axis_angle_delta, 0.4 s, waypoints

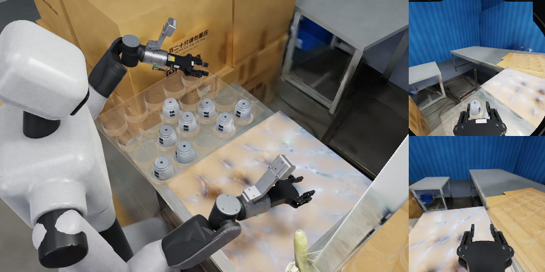R 570 -202 268, 95 12 -29, 13 -99 1, 41. L 477 331 284, 90 -31 -32, -34 -94 -4, 42. Camera 167 -542 1045, 21 59 -78, 94 -34 0

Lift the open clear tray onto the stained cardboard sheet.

right position: -1.5 14.7 -5.3; rotation: -0.38 0.87 0.32 10.9; gripper: 4.0
left position: 0.2 8.7 -3.7; rotation: 0.54 0.65 -0.54 26.8; gripper: 4.0
